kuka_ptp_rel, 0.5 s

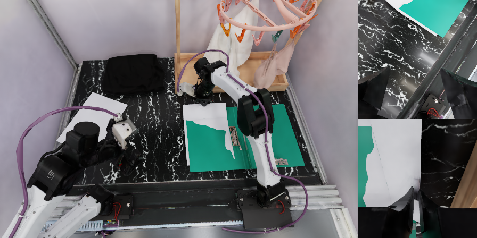R joints 23 136 117 -64 -13 -67, 437 -110 49, 3 26 -97, 100 1 3, 8. L joints -32 38 56 -55 19 13, 143 163 255, 47 -67 -57, -82 -58 1, 91. Camera -104 20 899, 48 -1 -88, -4 -100 -1

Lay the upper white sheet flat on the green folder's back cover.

R: PTP_REL {A1 0.04, A2 -0.06, A3 -0.01, A4 0.08, A5 0.02, A6 0.32}
R: GRIP(0.0)
L: GRIP(91.2)
